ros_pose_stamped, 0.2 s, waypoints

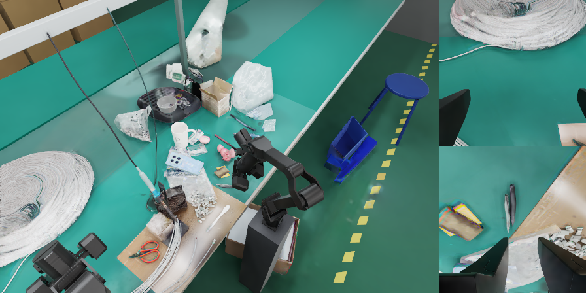R 214 -321 89, 34 20 -92, -49 87 1, 23. L 355 289 274, 77 -1 -64, -2 -100 0, 86. Camera -142 250 1052, 39 -53 -75, -80 -60 0
right_pose: {position: {x: 0.2137, y: -0.3206, z: 0.0887}, orientation: {x: -0.248, y: 0.947, z: 0.054, w: 0.196}}
right_gripper: {position: 0.0229}
left_pose: {position: {x: 0.3550, y: 0.2893, z: 0.2741}, orientation: {x: 0.905, y: -0.008, z: 0.426, w: 0.004}}
left_gripper: {position: 0.0859}

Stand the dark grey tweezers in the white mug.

right_pose: {position: {x: 0.2161, y: -0.3254, z: 0.0877}, orientation: {x: -0.233, y: 0.951, z: 0.057, w: 0.197}}
right_gripper: {position: 0.0239}
left_pose: {position: {x: 0.3549, y: 0.2894, z: 0.2742}, orientation: {x: 0.905, y: -0.008, z: 0.426, w: 0.003}}
